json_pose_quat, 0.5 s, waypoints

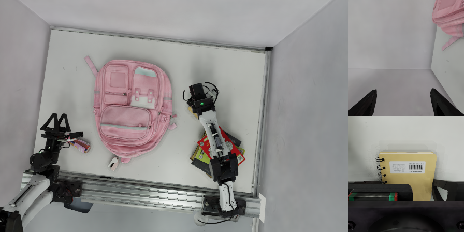R 462 -238 19, 8 -9 -99, 60 80 -2, 86. L 344 361 207, 99 -10 3, 3 0 -100, 79. Camera 357 -126 1174, 4 1 -100, 10 -99 -1
{"right": {"position": [0.462, -0.238, 0.019], "rotation": [0.054, 0.317, 0.946, -0.027], "gripper": 0.086}, "left": {"position": [0.344, 0.361, 0.207], "rotation": [0.485, -0.466, 0.517, -0.530], "gripper": 0.079}}

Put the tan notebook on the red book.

{"right": {"position": [0.451, -0.243, 0.152], "rotation": [0.097, 0.321, 0.942, 0.006], "gripper": 0.081}, "left": {"gripper": 0.080}}
